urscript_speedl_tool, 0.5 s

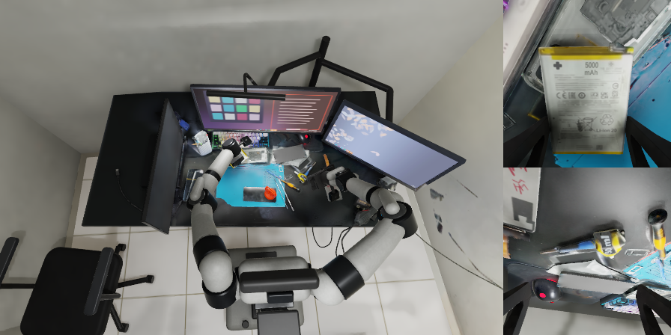R 292 1147 427, -22 88 42, -88 0 -47, 89. L -94 1209 541, 13 99 5, 59 -4 -81, 64. Camera 1248, -1 93 38, 100 1 0

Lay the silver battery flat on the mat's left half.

speedl(in_tool([0.000, 0.000, 0.000, 0.00, 0.00, 0.00]), a=5) # right
rq_move(0) # right
speedl(in_tool([-0.029, 0.021, -0.003, 0.00, 0.01, 0.18]), a=5) # left
rq_move(117) # left
